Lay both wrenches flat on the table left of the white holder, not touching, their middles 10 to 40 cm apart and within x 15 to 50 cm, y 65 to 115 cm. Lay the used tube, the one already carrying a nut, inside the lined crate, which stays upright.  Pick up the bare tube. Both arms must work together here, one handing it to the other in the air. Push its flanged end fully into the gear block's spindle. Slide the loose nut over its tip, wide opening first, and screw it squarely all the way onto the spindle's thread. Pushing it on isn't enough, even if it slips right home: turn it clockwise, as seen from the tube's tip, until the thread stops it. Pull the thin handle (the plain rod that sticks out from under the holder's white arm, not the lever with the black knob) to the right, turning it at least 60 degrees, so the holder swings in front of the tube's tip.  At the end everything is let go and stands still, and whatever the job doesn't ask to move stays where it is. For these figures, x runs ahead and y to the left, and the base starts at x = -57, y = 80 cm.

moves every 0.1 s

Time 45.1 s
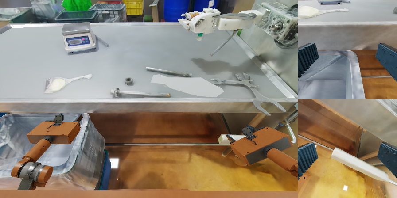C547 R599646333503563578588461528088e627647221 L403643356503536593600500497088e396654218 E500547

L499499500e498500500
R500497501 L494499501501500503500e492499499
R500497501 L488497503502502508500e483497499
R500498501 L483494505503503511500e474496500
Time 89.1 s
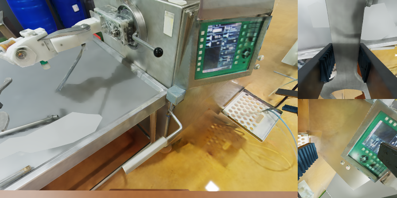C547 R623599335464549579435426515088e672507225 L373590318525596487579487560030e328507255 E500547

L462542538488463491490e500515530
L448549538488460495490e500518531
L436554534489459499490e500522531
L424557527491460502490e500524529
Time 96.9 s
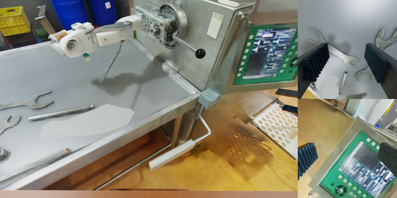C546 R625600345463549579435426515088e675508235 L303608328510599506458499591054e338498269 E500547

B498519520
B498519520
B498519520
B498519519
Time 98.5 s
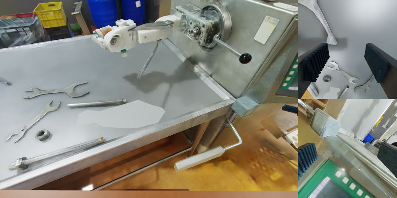C547 R624596343462549579435426515088e674504233 L302604323510599506457499590054e337494264 E500547

B499519520
B499519520
B499519520
B499519520
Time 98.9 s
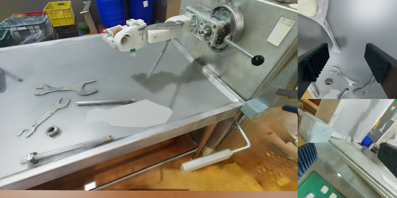C546 R623599343463549579435426515088e673507233 L301607324510599506457499590054e337497265 E500547

B498518520
B498518520
B498518520
B499519519
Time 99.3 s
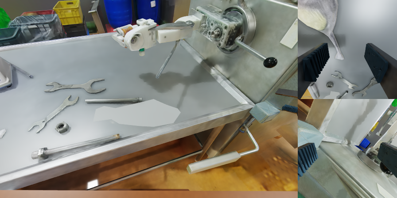C547 R628595339463549579435426515088e678503229 L306603322510599506458499591054e341493263 E500547

B499519519
B499519520
B499519520
B499519520
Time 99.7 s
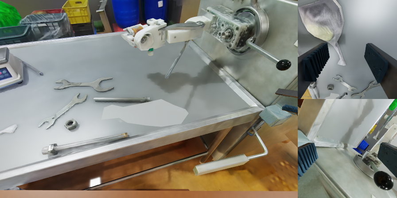C547 R624598344463549579435426515088e673505235 L302606328510599506458499591054e337496269 E500547

B499519520
B499519520
B499518520
B498518520
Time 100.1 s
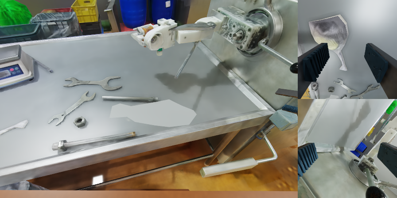C547 R624599344463549579435426515088e674507234 L301607325510599506457499590054e337497266 E500547

B498518520
B498519520
B499519520
B499519520
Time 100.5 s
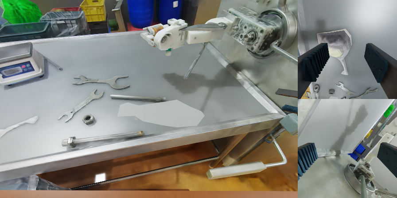C547 R623596342463549579435426515088e673504232 L301604324510599506458499591054e336494265 E500547

B499519520
B500514514
B500509508
hold
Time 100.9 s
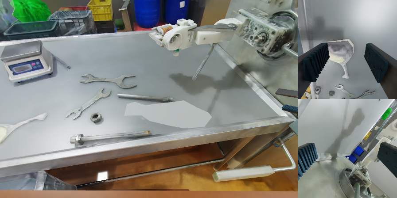C547 R626598343463549579435426515088e676505234 L303606324510599506457499590054e339496265 E500547

hold
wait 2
L501500501e500500501
L505500504e501500503
L511500508498501500500e503500506
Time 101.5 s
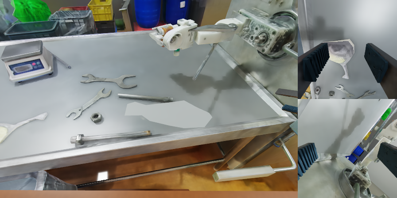C547 R626598343463549579435426515088e676505234 L305606325510599505457500590054e339496266 E500547

L517499512497501500500e505500510
L523500516497501501500e507499512
L529501518496502501500e509499515
L534502519495503501500e510501518
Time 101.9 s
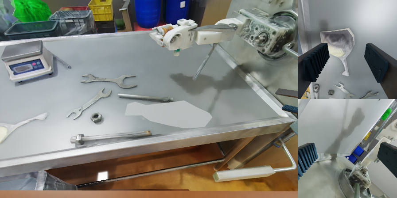C547 R626598343463549579435426515088e676505233 L315606332509600500459504591054e342496272 E500547

L539503520495503501500e511501520
L545505521494503502500e512502522
L550507520493504502500e513505525
L554510519493505502500e514506526
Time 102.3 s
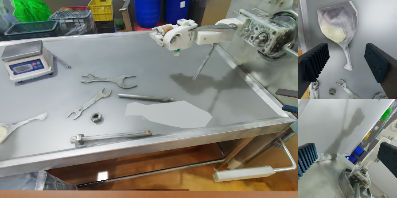C547 R626598343463549579435426515088e676505233 L335608341506599490463511592054e347497281 E500547

L557512517493505503500e515508527
L562514513493505504500e516510528
L565516509494506504500e516512528
L566518506494507503500e517514529
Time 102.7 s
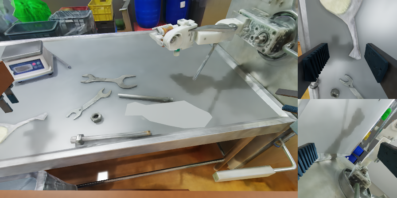C547 R626598343463549579435426515088e676505233 L361613346499598481469518593054e354501293 E500547

L567519502494507503500e517518530
L568520497495507503500e516520528
L569520493497507503500e516522527
L568519489497507502500e516524526
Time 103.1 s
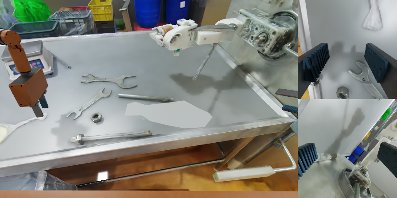C547 R626598343463549579435426515088e676505233 L386620345493597476476522594054e360508303 E500547

L567518486498506501500e516527526
L565517484499506500500e515528524
L563515481499506499500e514529522
L559512479500505498500e514530520
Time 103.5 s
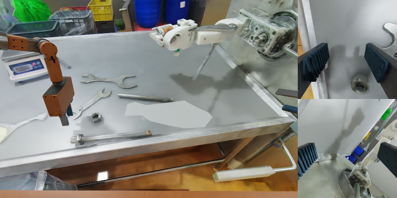C547 R626598343463549579435426515088e676505233 L413626339490596475483523596054e366519313 E500547

L556510478501504497500e512529518
L552507478501503497500e512529516
L548505479501503496500e512528514
L543503480501502495500e510527512
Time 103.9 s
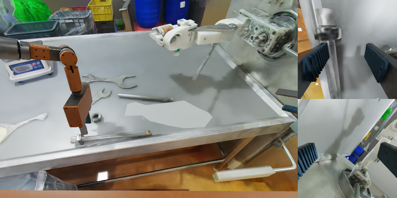C547 R626598343463549579435426515088e676505233 L435629331493597477488522597054e371531320 E500547

L538501481501501495500e508525509
L533500483501501496500e508522508
L527499486501500496500e507519506
L521499489500500496500e505515504
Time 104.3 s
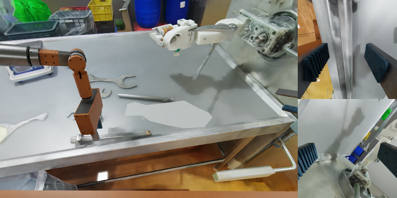C547 R626598343463549579435426515088e676505233 L449629324499598479490520597054e374540323 E500547

L515499492e504511503
L509499495500500499500e503507502
L504500497e500503500
L501500499
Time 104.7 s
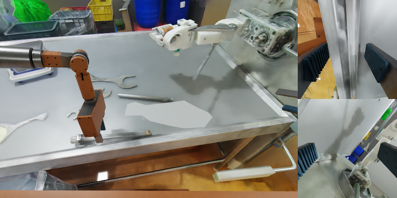C547 R626598343463549579435426515088e676505233 L453629322501598479491521597054e375543324 E500547

hold
hold
hold
L500504501500499500483
L500509502500497500483
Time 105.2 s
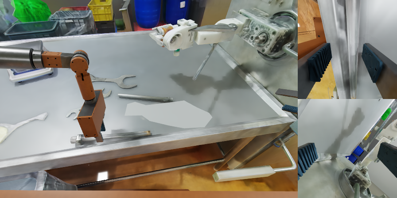C547 R626598343463549579435426515088e676505233 L453630322502598479490521597043e375544324 E500547

L500511502500497500491
L500511502500497500500
L500511501
L500511500
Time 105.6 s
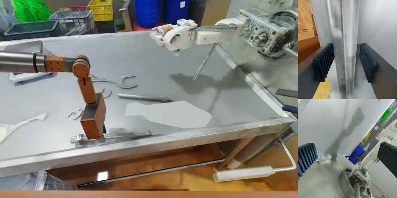C547 R626598343463549579435426515088e676505233 L453634322503598480487521597038e375546324 E500547

L500511500
L500511500
L500506499500500500462
L500502499500500500462
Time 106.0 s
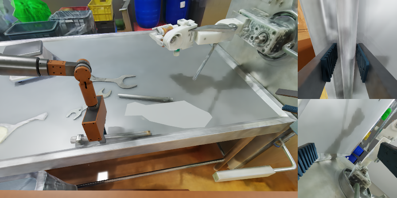C547 R626598343463549579435426515088e676505233 L453637323502598480486521597028e375548324 E500547

L500500500500500500472
L500500500500500500481
L500500500500500500481
L500500500500500500481
L497478496500502500490
L494456491500504500490
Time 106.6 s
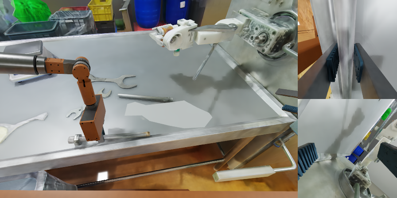C547 R626598343463549579435426515088e676505233 L452632321502598479488521597019e374545324 E500547

L488451484501509499490
L482454477501513499490
L480455475500514500490
L480455474500514500490
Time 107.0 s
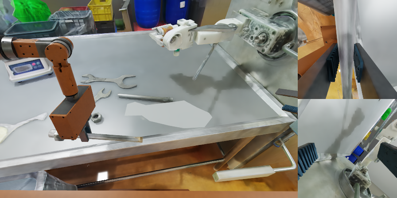C547 R626598343463549579435426515088e676505233 L444612311498598478506522597019e368535319 E500547

L480455474501514500490
L481455474501514500490
L481455474501514499490
L480455474501514499490
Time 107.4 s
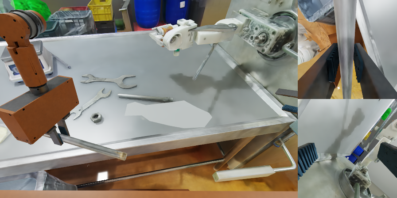C547 R626598343463549579435426515088e676505233 L436593299494598480527521594019e363525313 E500547

L489474486501508500490
L498494498
hold
hold
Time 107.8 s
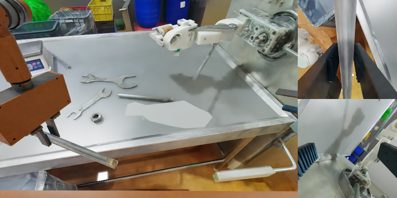C547 R626598343463549579435426515088e676505233 L434589297493598481531521593019e360523310 E500547

hold
L498500501500499500490e498501499
L493500505501495500490e491502495
L486501510503490501490e484504490
L479501514505484501490e476505484
L471501516507479501490e468508478
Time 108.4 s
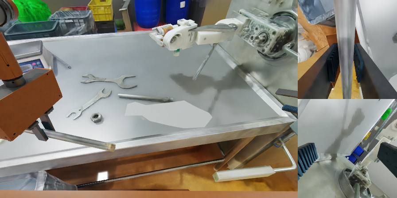C547 R626598343463549579435426515088e676505233 L427590301495599485513515598019e353525305 E500547

L464502518508475501490e463511472
L458503518508471501490e459514466
L451504517508467501490e457518460
L445505514508463500490e456522453
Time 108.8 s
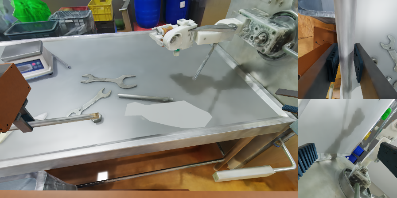C547 R626598343463549579435426515088e676505233 L408591309497600495468503595019e337531290 E500547

L441508509509460500490e457526446
L437511504508458500490e460531442
L435513498508456499490e465536437
L435517490507453498490e470540432
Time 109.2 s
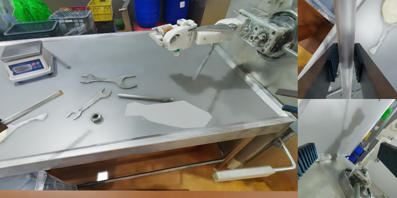C547 R626598343463549579435426515088e676505233 L384595311496600505423494563019e322542269 E500547

L436521483506452497490e477543429
L439524476506451497490e485547428
L444528469505451497490e493550428
L449532462504451496490e502551428
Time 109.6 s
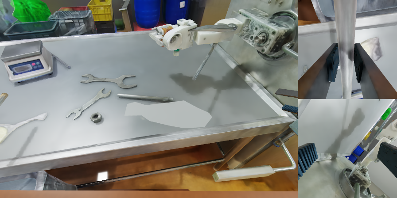C547 R626598343463549579435426515088e676505234 L356607299493599511401495485019e316564236 E500547

L456535458503452495490e510552431
L466536456503453495490e518553435
L474538453501455495490e524550440
L482538453501457495490e530548445
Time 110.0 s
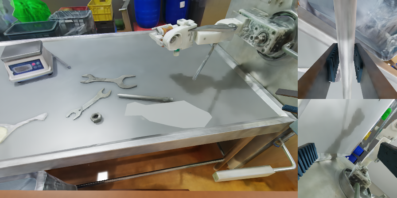C547 R626598343463549579435426515088e676505234 L342620283493599509428501431019e322583212 E500547

L489538454500459495490e534545450
L495537455499462495490e537542457
L501534459499465495490e538537463
L506531463499468495490e537532469
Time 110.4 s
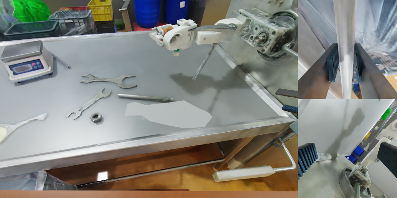C547 R626598343463549579435426515088e676505234 L340637262496600504484503401019e338601193 E500547

L509527467498473496490e535527475
L509523473498477496490e530522481
L509518480498482497490e525517486
L507513485499487498490e518512490
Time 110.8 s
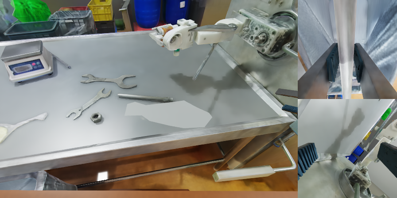C547 R626598343463549579435426515088e676505234 L343646252500600500515500401019e350610185 E500547

L505507492500493499490e512507494
L502502497e504503498
hold
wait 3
L498507502500499499490e503503500
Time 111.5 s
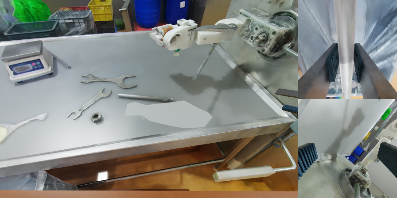C547 R626598343463549579435426515088e676505234 L344647250500600500520500402019e354612183 E500547

L492524508502497498490e511510498
L485548512504494498490e523518496
L482571510503493498490e533526496
L487590503501495498490e540530498
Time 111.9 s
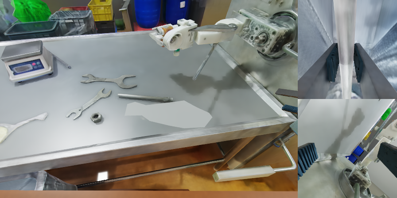C547 R626598343463549579435426515088e676505234 L336671255501600505527505404019e363620183 E500547

L498602496500499499490e544531500
L511605490497502500490e545529502
L522595488496505500490e541525506
L527574491497507500490e533519506
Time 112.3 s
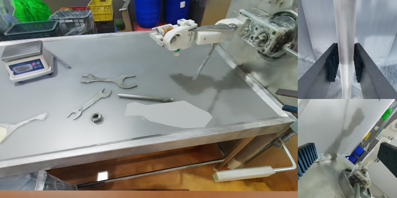C547 R626598343463549579435426515088e676505234 L339708252501600502524502403019e378630184 E500547

L521545494498505500490e521511504
L509517498e508504502
L502503501
hold
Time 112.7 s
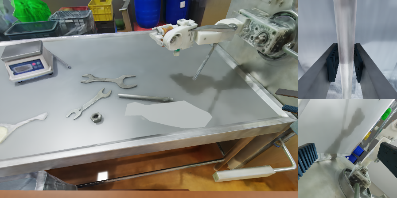C547 R626598343463549579435426515088e676505234 L344719250501600500519500402019e384633185 E500547

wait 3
L500502500
L500503500
L500504499
L500504500
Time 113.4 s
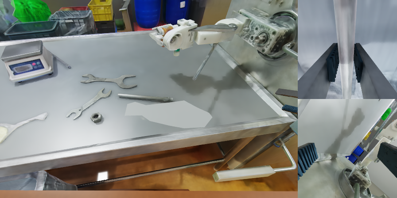C547 R626598343463549579435426515088e676505234 L344721250501600500519500402019e384633185 E500547

L500503500
L500503500e495497498
L500504500e494497498
L500504499
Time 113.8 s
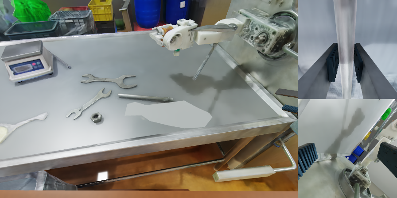C547 R626598343463549579435426515088e676505234 L344722251501600501519500402019e383633185 E500547

L500504500
L500503500
L500503499
L500504499
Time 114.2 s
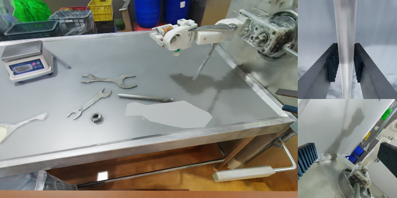C547 R626598343463549579435426515088e676505234 L344723250501600500519500402019e382633185 E500547

L501504500
L501503500e494497498
L500503500e493496498
L499504499
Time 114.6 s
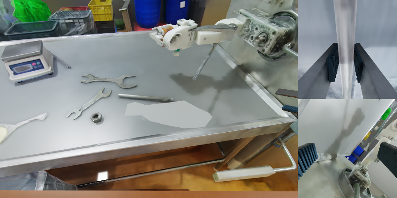C547 R626598343463549579435426515088e676505234 L344725251501600501519501402019e381632185 E500547

L500504499
L500503500
L500504499
L500504499
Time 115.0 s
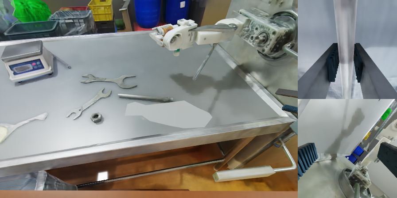C547 R626598343463549579435426515088e676505234 L344725251501600501519501402019e381632185 E500547

L500503500
L500500500
L500500500
L500500500
L500499499
L501499499
hold
L500500499500500500527
L500500500500500500527
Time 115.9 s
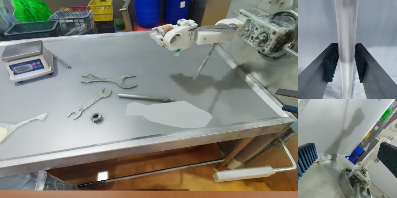C547 R626598343463549579435426515088e676505234 L343725251500600501519501402030e381632185 E500547

L500500500500500500522
L500500500500500500509
hold
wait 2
L500476500500501500500
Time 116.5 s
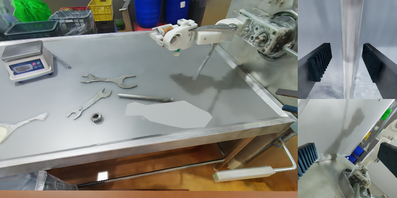C547 R626598343463549579435426515088e676505234 L343725251500600501519501402046e381632185 E500547

L500451500500503500500
L498443500500509501500
L498444499500514501500
L498444499500516500500
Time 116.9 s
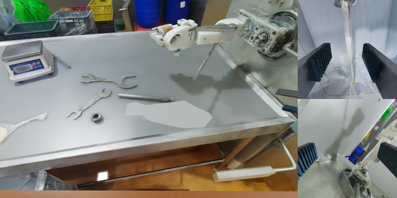C547 R626598343463549579435426515088e676505234 L344700251501600501504501400046e373623179 E500547

L498443499500516500500
L498443500500517501500
L498444499500517501500
L498444499500516501500
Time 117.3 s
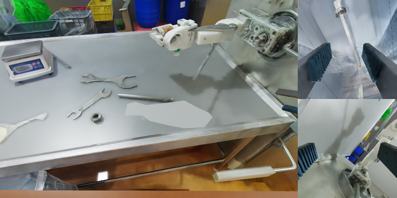C547 R626598343463549579435426515088e676505234 L344676251501600501480501402046e361612175 E500547

L498443499500516501500
L498443500500516501500
L498444500500516501500
L498444501500517501500
